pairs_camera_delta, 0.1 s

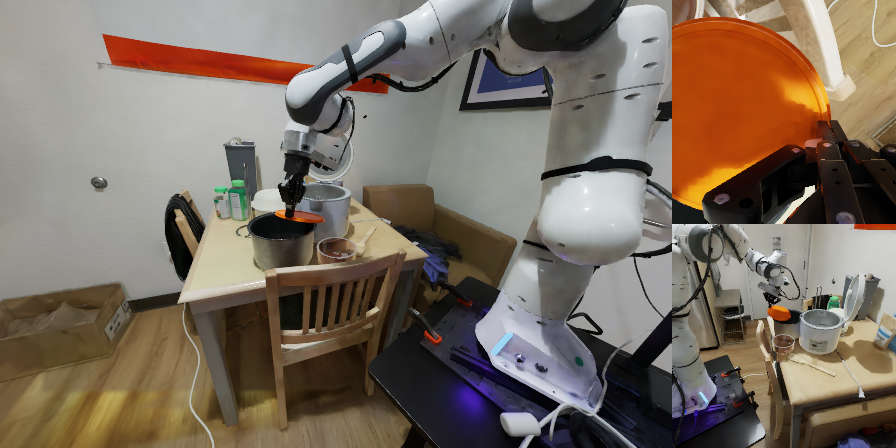R -134 -31 633, -18 97 17, -28 12 -95, 3. Camera 481, 5 -91 -42

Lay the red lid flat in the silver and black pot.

position x=-61 y=-19 z=+45 rotation rx=-1.0 ry=+1.6 rz=-1.4 grip=-3
